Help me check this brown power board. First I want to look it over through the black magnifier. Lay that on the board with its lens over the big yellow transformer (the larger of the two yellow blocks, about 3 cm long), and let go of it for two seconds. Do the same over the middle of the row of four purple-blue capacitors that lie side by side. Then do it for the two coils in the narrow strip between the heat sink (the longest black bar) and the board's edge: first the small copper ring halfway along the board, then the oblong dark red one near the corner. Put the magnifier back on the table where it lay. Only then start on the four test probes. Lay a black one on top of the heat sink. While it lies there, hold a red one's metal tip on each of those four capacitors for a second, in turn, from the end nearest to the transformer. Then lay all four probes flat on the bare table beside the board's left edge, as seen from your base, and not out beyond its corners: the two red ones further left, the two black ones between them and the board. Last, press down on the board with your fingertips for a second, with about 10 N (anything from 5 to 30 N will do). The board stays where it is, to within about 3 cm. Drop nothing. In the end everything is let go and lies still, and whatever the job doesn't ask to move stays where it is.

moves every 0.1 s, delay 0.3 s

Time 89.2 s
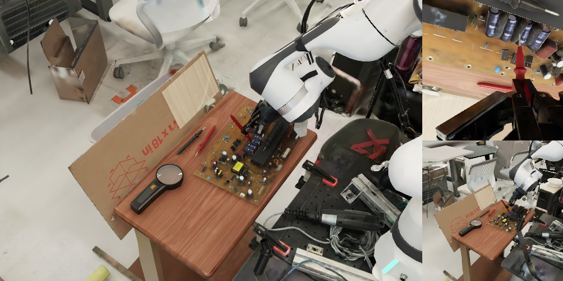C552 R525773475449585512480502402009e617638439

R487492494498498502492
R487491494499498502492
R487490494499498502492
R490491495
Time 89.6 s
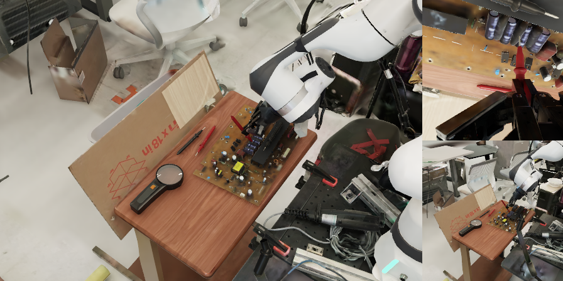C552 R525773475450586512480501402009e617639439

R493492496
R497493498
R501495499
R502497499
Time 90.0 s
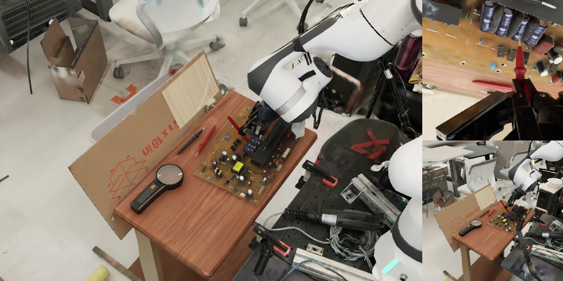C552 R522773474448585510482500402009e616638439

R503498498
R503500497
R503501497
R503501497
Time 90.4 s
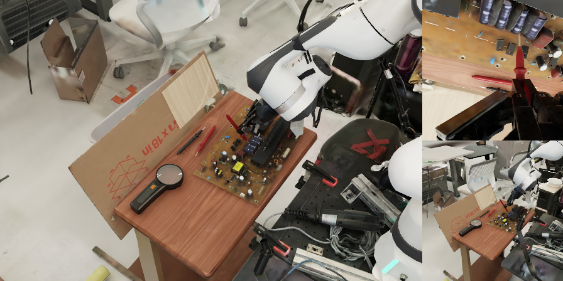C552 R521771474448585510482500402009e616637438

R502501498
R502500499
hold
hold
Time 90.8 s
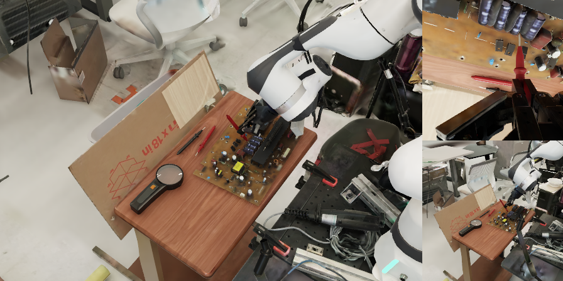C552 R521771474448585510482500402009e616637438

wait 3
R500502501
R500504501
R500506501
R501508502
R501509502
R502511502
R501510501
R500509501
R500509502
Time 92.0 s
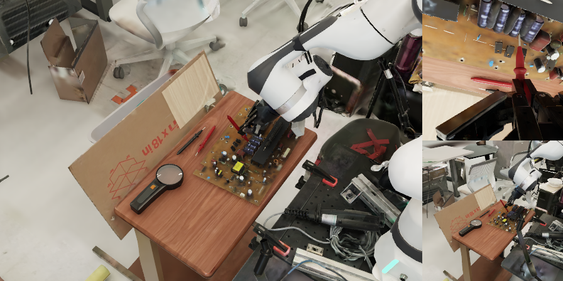C552 R522771473448585510482500402009e616637438

R499508502
R499508503
R499508503
R499507503
R499505504
R498503504
